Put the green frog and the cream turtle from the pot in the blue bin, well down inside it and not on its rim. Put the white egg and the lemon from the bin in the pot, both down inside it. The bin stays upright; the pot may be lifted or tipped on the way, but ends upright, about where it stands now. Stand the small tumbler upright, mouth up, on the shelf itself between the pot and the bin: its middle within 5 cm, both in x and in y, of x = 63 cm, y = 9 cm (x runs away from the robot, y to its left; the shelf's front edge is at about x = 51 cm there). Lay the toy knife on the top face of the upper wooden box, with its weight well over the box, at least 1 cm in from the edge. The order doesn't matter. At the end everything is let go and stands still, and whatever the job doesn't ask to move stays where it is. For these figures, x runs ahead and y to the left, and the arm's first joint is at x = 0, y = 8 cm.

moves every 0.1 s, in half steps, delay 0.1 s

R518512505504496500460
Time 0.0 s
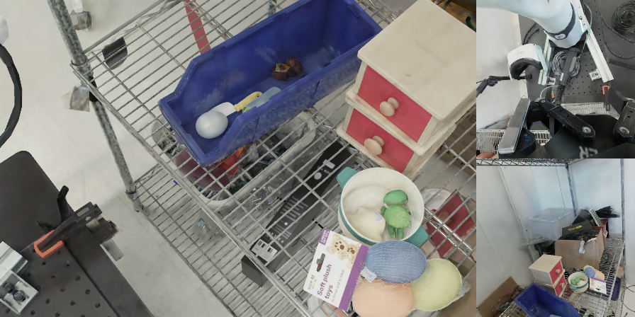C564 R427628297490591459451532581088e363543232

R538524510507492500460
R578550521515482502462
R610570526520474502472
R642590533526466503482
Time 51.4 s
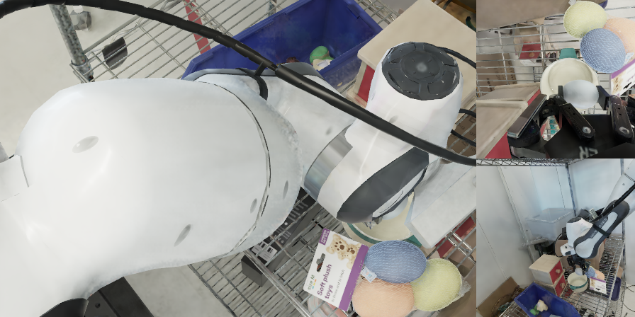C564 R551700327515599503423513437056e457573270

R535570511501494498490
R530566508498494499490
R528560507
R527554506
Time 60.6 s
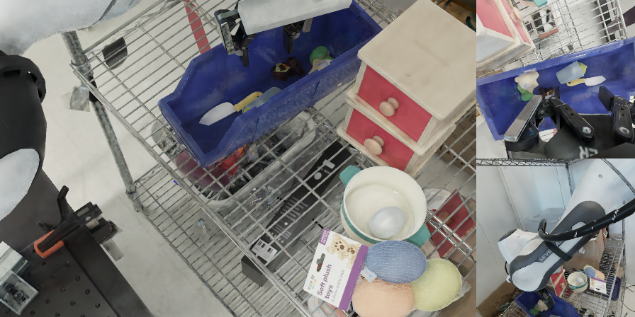C564 R508684382504599489405501468066e442574297

hold
R502522501502500501522
R502544501502500501522
R503572502502500501520
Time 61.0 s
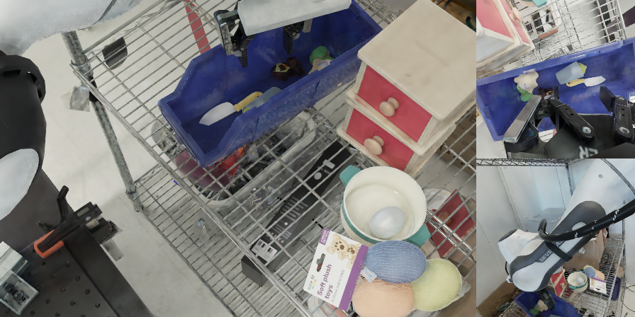C564 R507685382504599489405500468073e442575297

R506594506503500499511
R507596508
R508602509
R510600510
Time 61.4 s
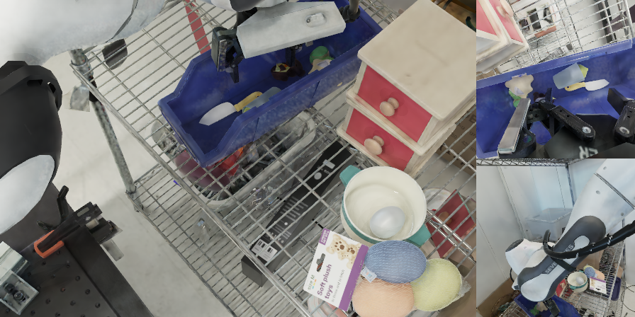C564 R506695381503599489405499467088e443578298

R512584511
R514576512
R514568515
R518550517
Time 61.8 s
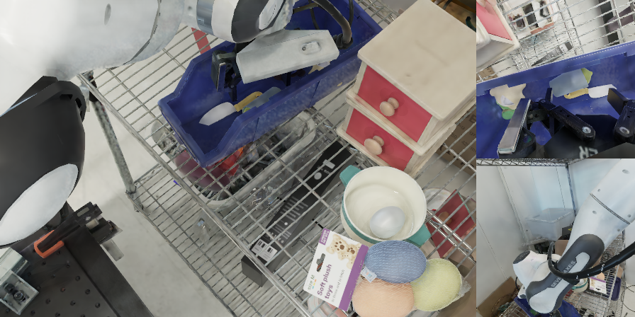C564 R506707380502599490405498468088e446583300

R517534519
R519520520499500495500
R519512520499500495500
R518510517499500495500
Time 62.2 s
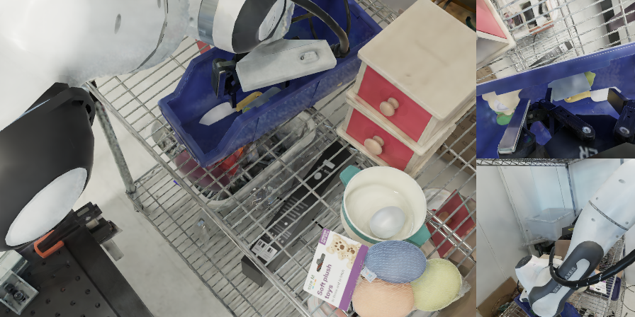C564 R506711380502600490405498468088e446586300

R517522514
R514530512
R509536508
R508534507
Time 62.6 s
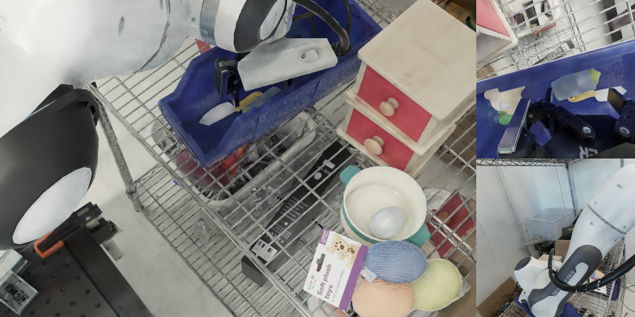C564 R507713382503599490405499468088e447588301

R510524506
R509518508
R511518509
R509518508
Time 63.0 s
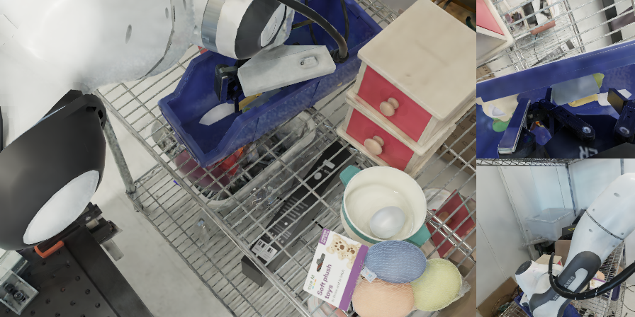C564 R507716381502599489405499468088e447591302

R509520508
R509522508
R509518508
R509514508
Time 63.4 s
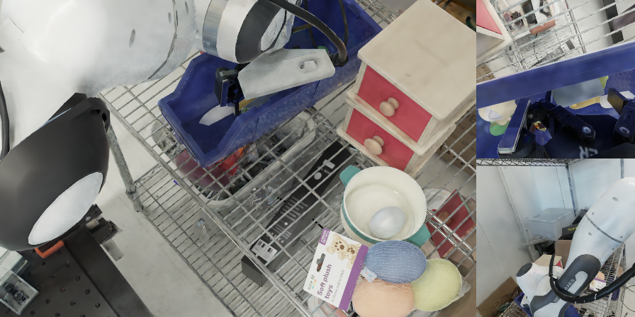C564 R507719381502599489405499468088e448592303

R508508509
R507504508
R508502507
R508502507
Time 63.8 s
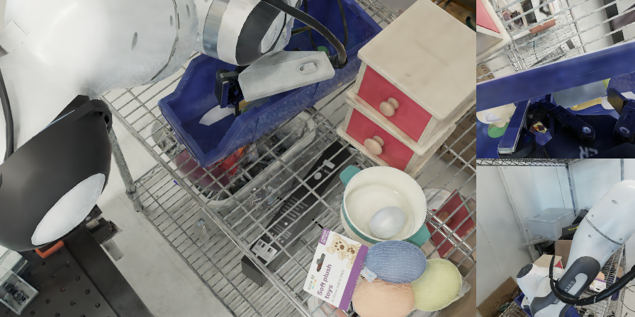C564 R507720382503599489405499468088e448593303

R506502506
R504504505
R503502502
hold
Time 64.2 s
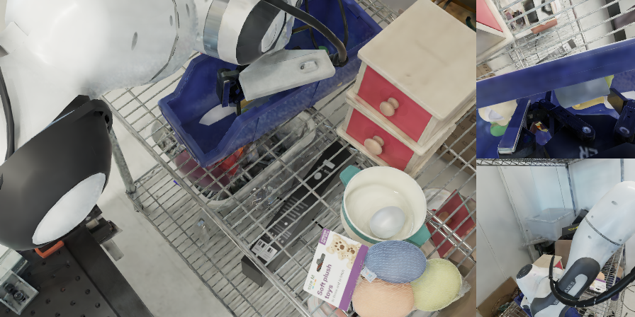C564 R508720382504599489405500468088e448594303

hold
hold
hold
hold
R498500499500500500470
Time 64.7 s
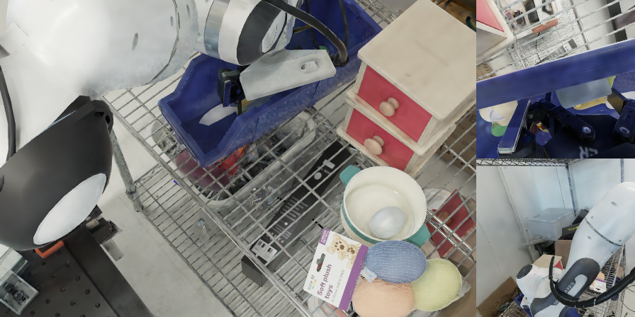C564 R508720382504599490405500468088e448594303

R498500499500500500470
R498500499500500500472
R498500499500500500478
R498500499500500500478
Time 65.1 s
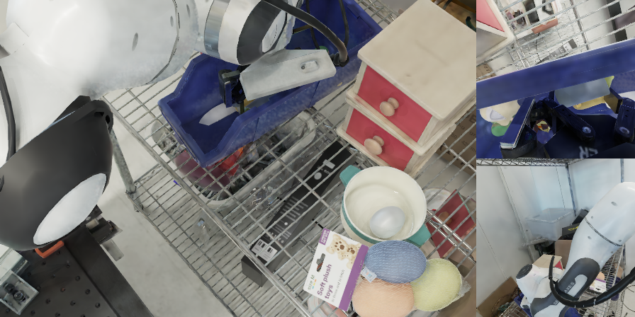C564 R508720383504599490405500468080e448594303

R498500499500500500478
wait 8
R498480499
R498460499
R498428499
R497396498
R491362492
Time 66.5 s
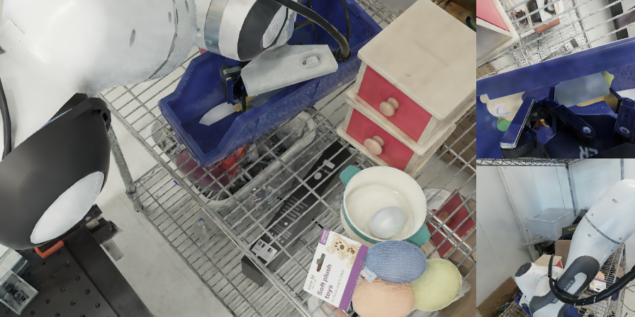C564 R509717384505599491405502468080e447592303

R485340487
R482322476497500505490
R480316466498500508490
R483352412498504508490
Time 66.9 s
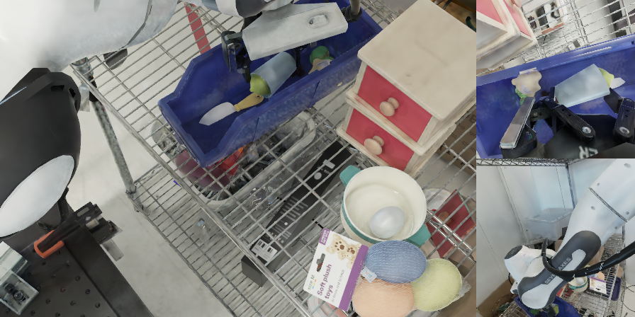C564 R511695385508599491405505468080e444581299

R486394363499504511490
R490446317499506511490
R488482295499506511490
R487524306501504510490
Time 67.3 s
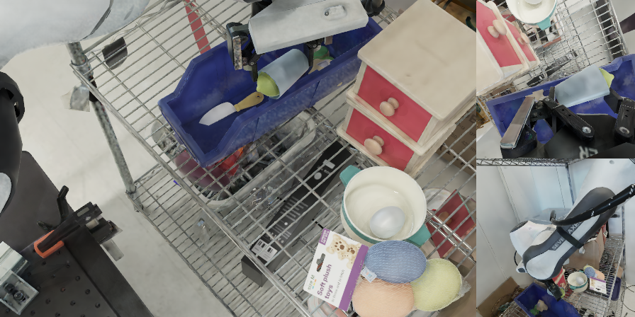C564 R513680369507599489404504473080e441567290

R480552325502502508490
R476586369503500506490
R475610403504498505490
R477620439502496504490
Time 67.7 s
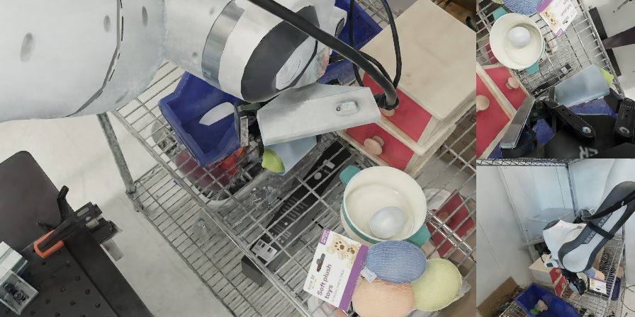C564 R514690344504599488403502477080e441561280

R486624460501494503490
R496612479502494501490
R504600493
R506580501
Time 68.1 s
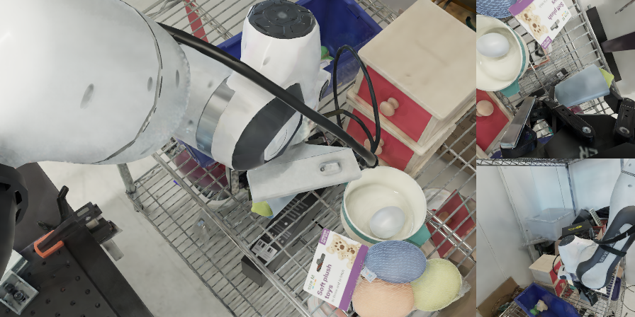C564 R511708336503599489403501476080e446565281

R509564505
R513546510
R516534512
R516520512
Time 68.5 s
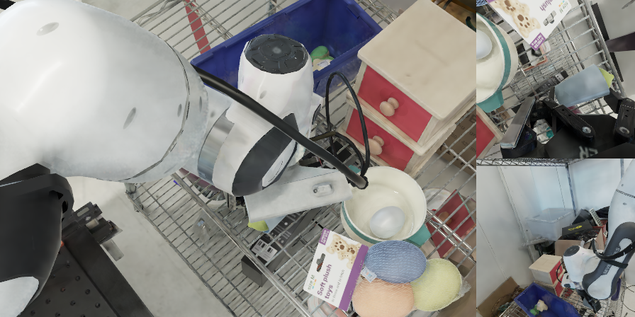C564 R510719335503599490403500475080e449570283

R516510512
R515502511
R516500509
R514498508
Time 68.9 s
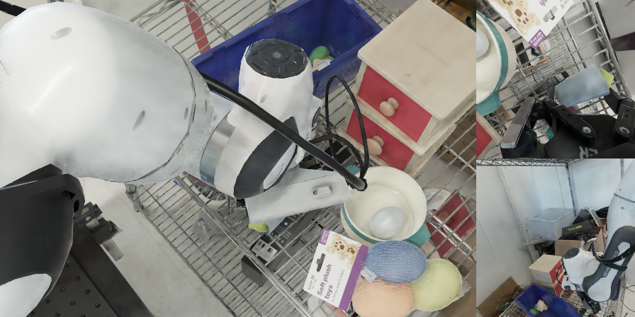C564 R510721336503599490403500475080e450572284

R514500508
R510500506
R507502504
hold
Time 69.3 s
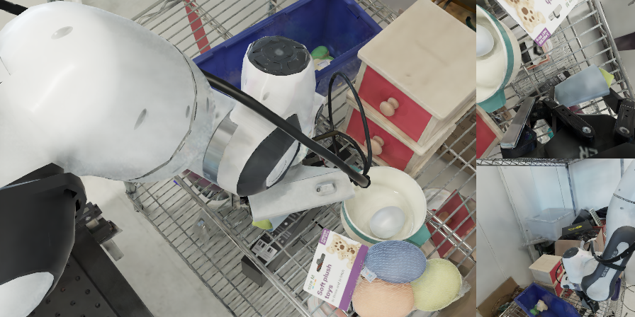C564 R511720337504599490403501475080e450573284

hold
hold
R498498496
R498496496
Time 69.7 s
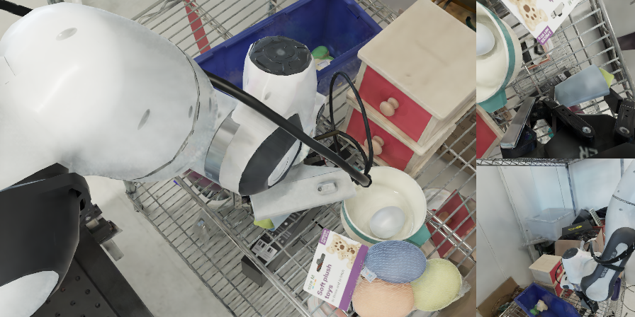C564 R512721337504599490403501475080e451573284

R498496496
R498496499
hold
hold
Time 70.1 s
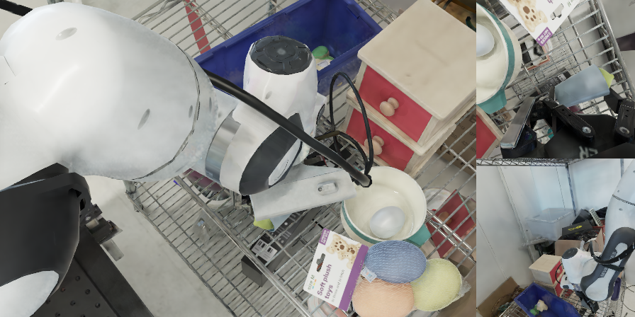C564 R512721337504599490403501475080e451573284

hold
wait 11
R497502498499500502514
R497502498499500502509
R497500501500500500509
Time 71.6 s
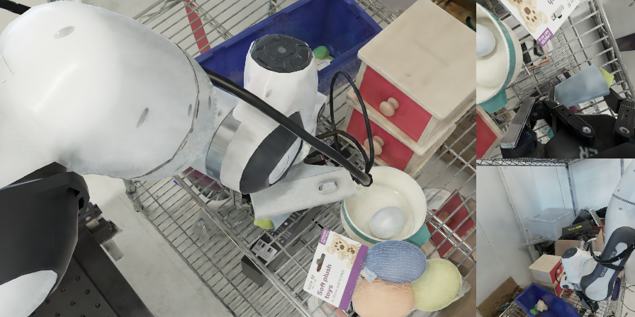C564 R512720337504599489403501475082e451573284

R499500502
hold
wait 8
R500478500503506499500
R500456500505514499500
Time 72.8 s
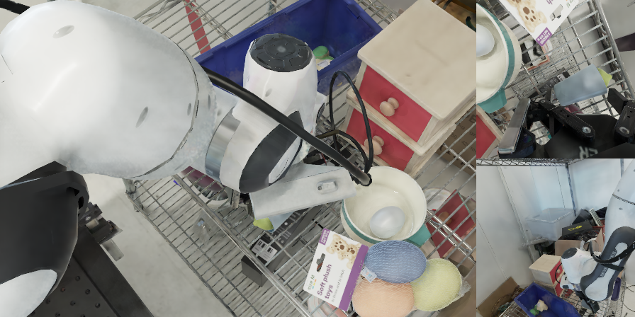C564 R512720337504599489403501475088e450573284

R502452497515542497500
R500456493525568496500
R499476490533588494500
R497494485534598492500
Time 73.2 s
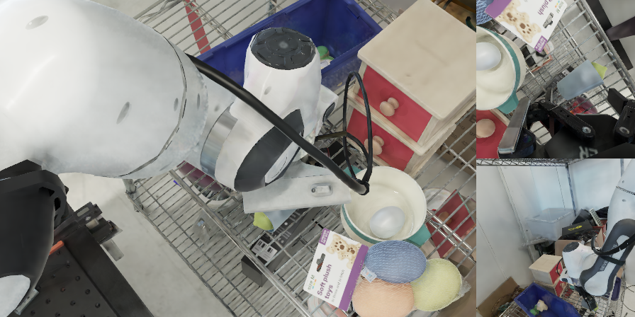C564 R513714338505600495400505497088e448569282

R497514485534602492500
R496524486533602494500
R499532490531592495500
R500536496527584493500
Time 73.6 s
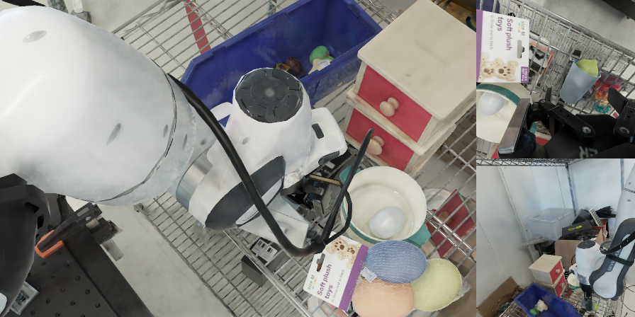C564 R513716336510599510412505546088e447567281

R504532498519562495500
R504530500514544496500
R507522500508526498500
R510516499504514498500
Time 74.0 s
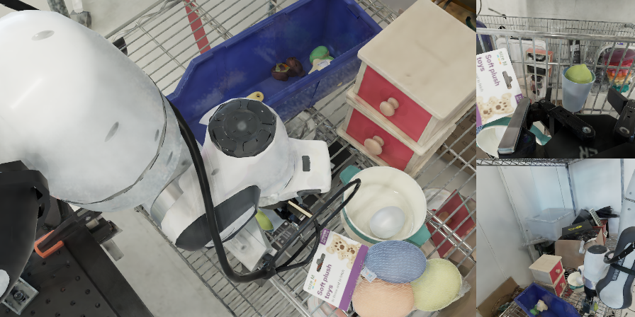C564 R511719336516597515430500571088e447568283

R513514498501508498500
R512512500
R510512499
R509512500
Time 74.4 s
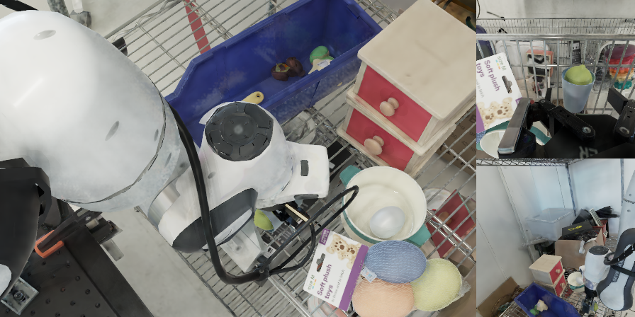C564 R512719336517597516433500574088e447568284

R509512500
R508510502
R508508502
R507504504
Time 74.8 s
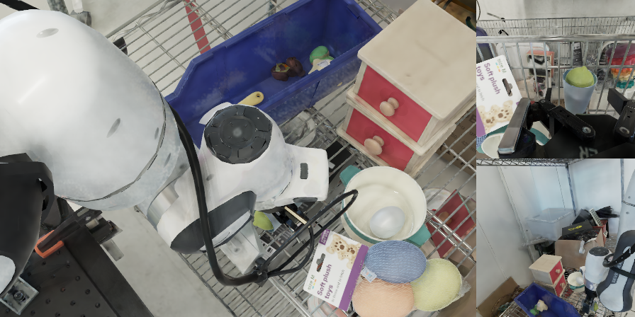C564 R512720336518597515434500575088e447569285

R505500503
R503498502
hold
hold
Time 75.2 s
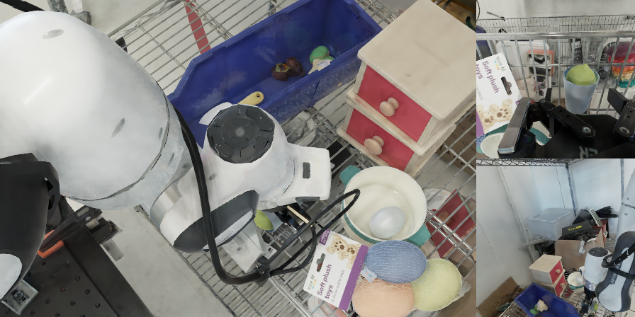C564 R513720336518597516434500575088e447570285

hold
hold
hold
hold
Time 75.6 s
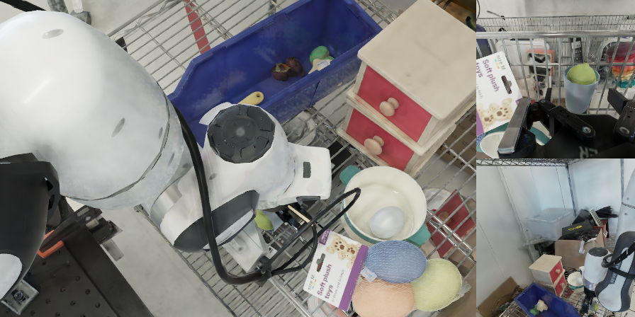C564 R513720336518597516434500575088e447570285

hold
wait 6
R498500499500500500460
R498500499500500500460
R498500499500500500460
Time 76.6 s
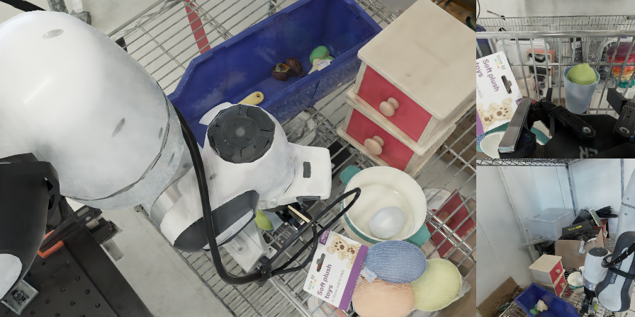C564 R513720336518597516434500575081e447570285

R498500499500500500460
R498500499500500500461
R498500499500500500471
R498500499500500500481
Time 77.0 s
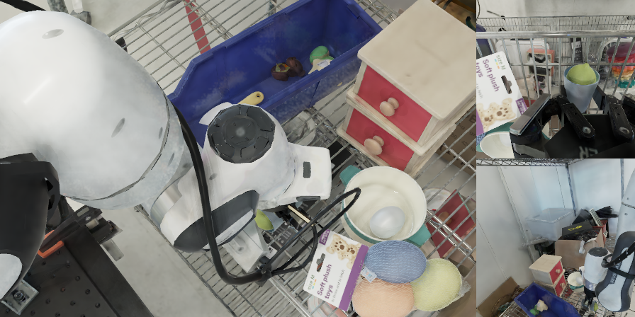C564 R513720336518597516434500575045e447570285

R498500499500500500485
R498500499500500500485
R498500499500500500486
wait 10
R498476499
R498454499
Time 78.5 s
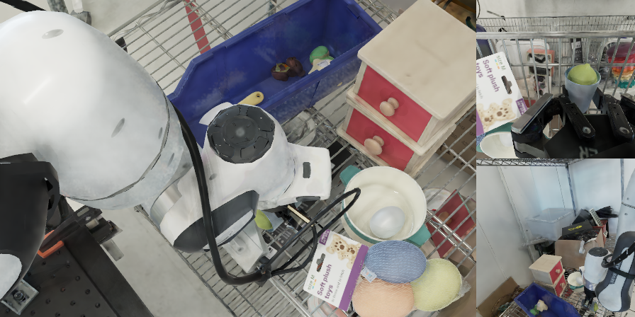C564 R513720336518597516434500575043e447569285

R504412500500502500490
R509374500500504500490
R547370502500522500490
R582382498501538498490
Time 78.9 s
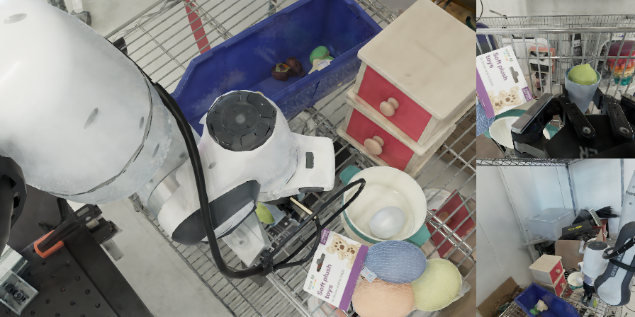C564 R514711336519597516434500575043e444565283

R618424499501556498490
R643466504502568497490
R661498512502574497490
R672516518502576497490
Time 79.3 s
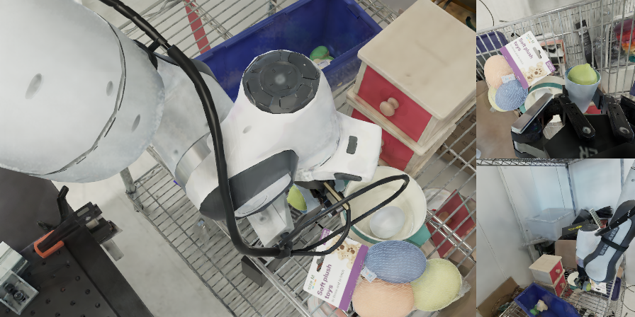C564 R528698334523597511455500589043e440561282

R670536521502570488490
R664548523503566479490
R622562524506546462490
R582570526505528447490
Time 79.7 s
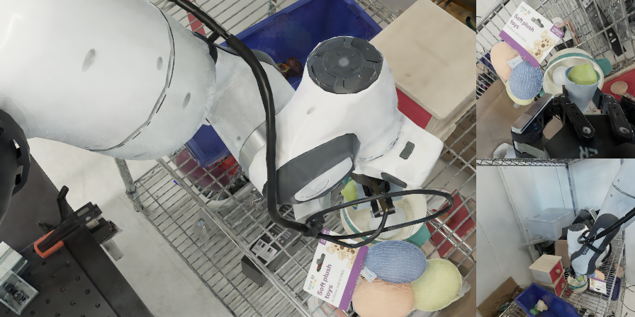C564 R549700333531595503488500599043e443571291

R547560527505514438490
R524546523502506436490
R512526519502504436490
R510512515504502436490
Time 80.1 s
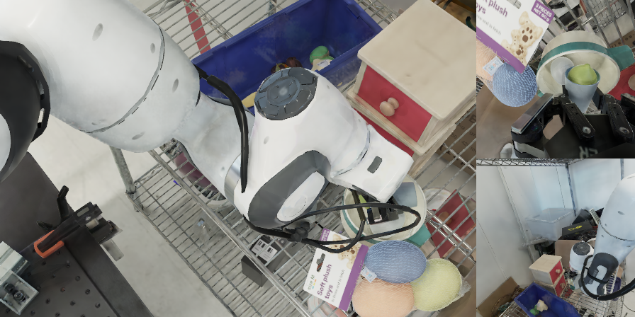C564 R556708334556583501497501600043e439585306

R510506515503500446490
R512508516503498458490
R512508516501496473490
R514504515503496483490
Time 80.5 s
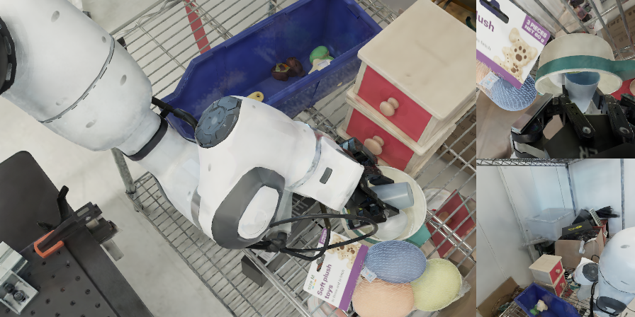C564 R555709334574567500498501600043e427599320

R514500515503498490490
R513500517504498493490
R510502519
R506504522
